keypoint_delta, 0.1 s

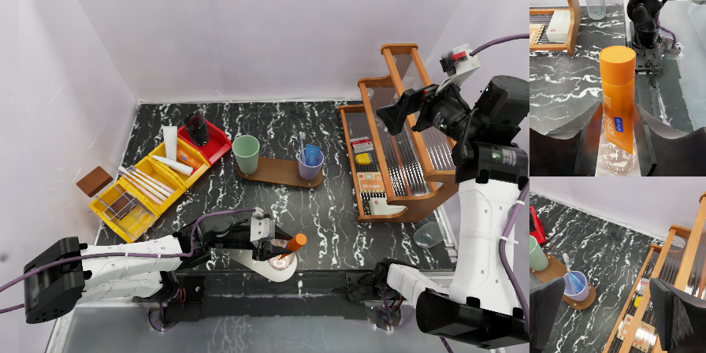R 289 441 448, -43 18 89, 90 0 43, 89. L 43 680 203, 99 13 -2, -2 -2 -100, 27. Camera 849, -2 86 51, 100 2 0

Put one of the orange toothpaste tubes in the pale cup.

R500500500496500498504500502 L498540499501492522501490467
